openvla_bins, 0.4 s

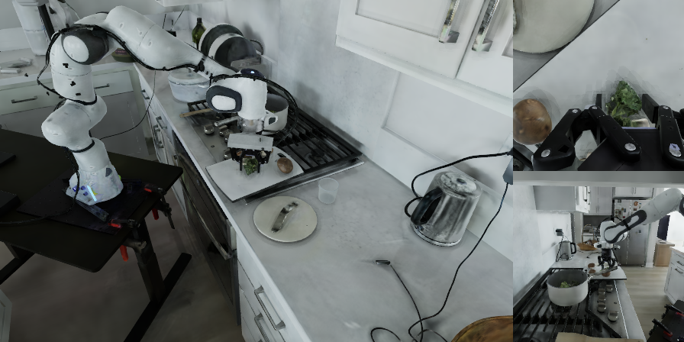R -23 -9 1129, -3 79 61, -99 -9 7, 56. Camera 744, 0 -80 -61

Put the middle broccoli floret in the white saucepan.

128 128 128 128 128 128 163
